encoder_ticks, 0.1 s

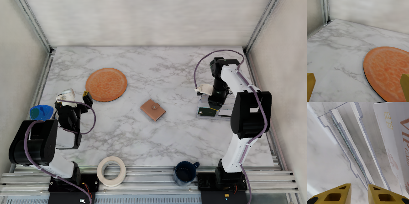R joints 3 108 85 -74 6 -60, 321 -311 84, -13 -11 -99, 87 -48 -6, 17. L joints 2 89 11 68 -9 -9, 363 338 107, 97 18 -18, 20 -97 13, 93. Camera -164 -6 944, 51 -2 -86, -1 -100 1
2086,3277,3015,1208,2116,1367,17,2075,3062,2174,2823,1943,1951,93

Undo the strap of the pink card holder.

2166,3258,3056,1150,2174,1634,19,2075,3062,2174,2823,1943,1951,93
